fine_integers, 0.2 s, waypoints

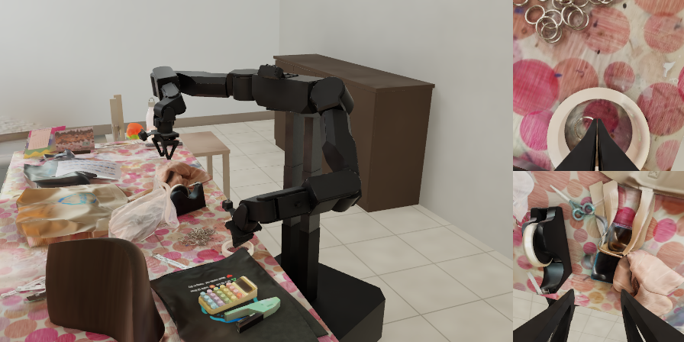R 450 -310 190, 4 -1 -100, -16 -99 0, 47. L 558 157 25, -4 -45 -89, -99 12 -2, 1. Base. Camera 1556 1133 778, -70 -62 -34, -67 75 0
44996,-31043,19015,31289,-2476,622,4745,55826,15743,2502,18360,-20729,4569,82,0,0,0

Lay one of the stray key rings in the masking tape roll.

44990,-31043,19003,31286,-2477,602,4806,55880,15941,2024,18403,-20704,4494,0,0,0,-3
